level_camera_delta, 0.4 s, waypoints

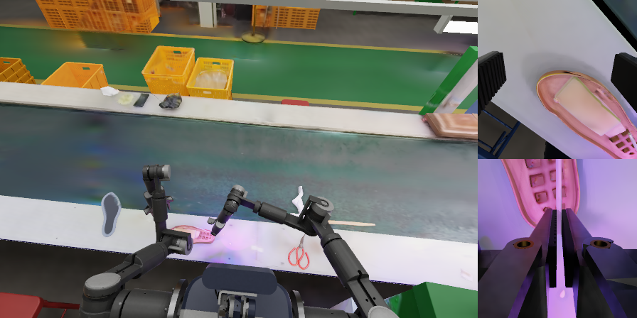R -106 1173 496, -28 96 8, 36 2 93, 4. L -374 1122 577, -4 100 -3, 80 5 60, 75. Camera 1301, 2 77 64, 100 -2 0

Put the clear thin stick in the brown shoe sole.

R477498502503480503497 L501501498500500500500
